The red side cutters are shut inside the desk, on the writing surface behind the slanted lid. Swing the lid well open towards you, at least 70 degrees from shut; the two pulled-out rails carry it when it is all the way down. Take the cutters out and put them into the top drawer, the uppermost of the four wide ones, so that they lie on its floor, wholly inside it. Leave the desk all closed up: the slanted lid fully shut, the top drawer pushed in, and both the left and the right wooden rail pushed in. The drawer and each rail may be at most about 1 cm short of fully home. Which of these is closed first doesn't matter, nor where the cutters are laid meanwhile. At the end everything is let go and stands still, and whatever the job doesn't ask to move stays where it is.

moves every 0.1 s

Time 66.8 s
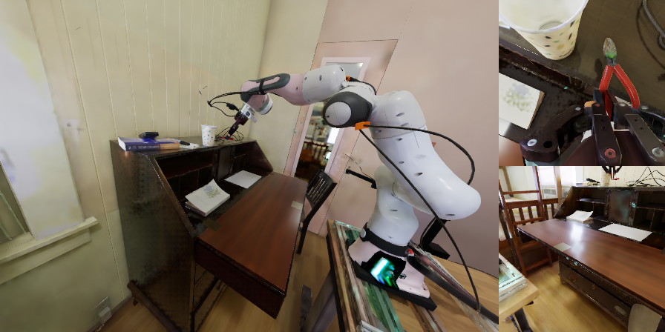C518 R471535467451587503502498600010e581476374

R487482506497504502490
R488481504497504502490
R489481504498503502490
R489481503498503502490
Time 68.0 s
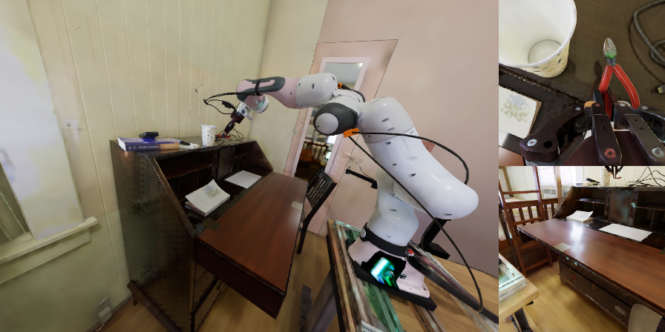C518 R465533470451587504505498600010e578482378

R501488498
R502493497
R502497496
R502499497
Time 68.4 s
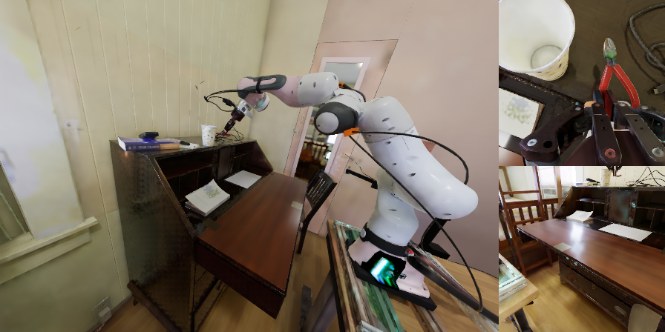C518 R465530470450587504507499600010e579482379

R502500498
R503501499
R503502499
R503502499
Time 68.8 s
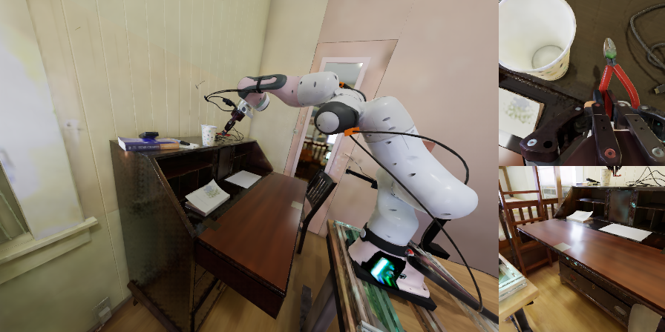C518 R465530469450587503507500600010e579482379

R502501499
hold
hold
hold
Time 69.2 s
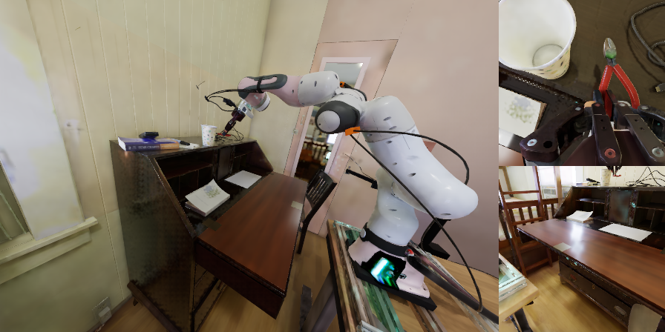C518 R466530469450587503507501600010e579481378

hold
hold
hold
hold
R500500502
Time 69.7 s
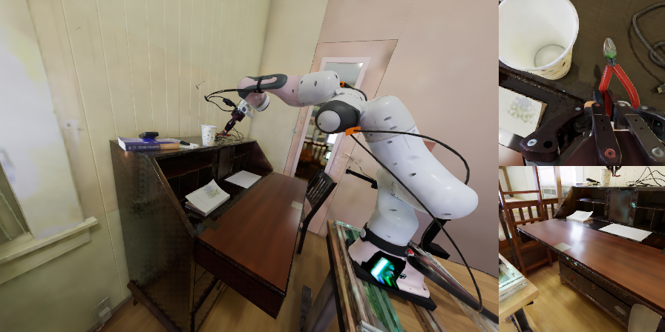C518 R465530469450587503507501600010e579481378

R501500503
R501500503
R492509506
R483517510
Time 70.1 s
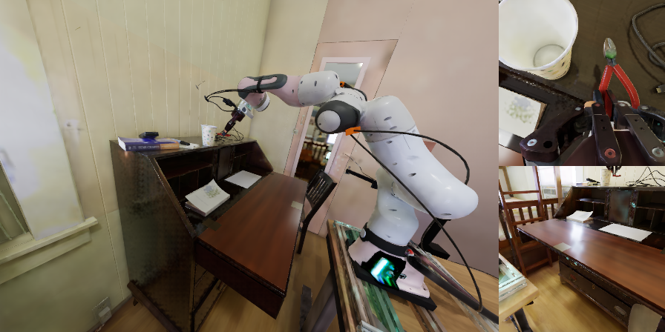C518 R465531469450587503506500600010e579482379

R476524513
R472527516
R473526517
R475523516
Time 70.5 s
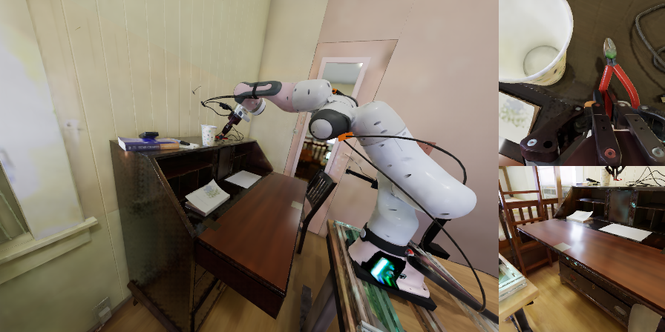C518 R461537471451587504505498600010e576488382

R477518513
R479515510498501502490
R482511507497501502490
R485511505497501501490
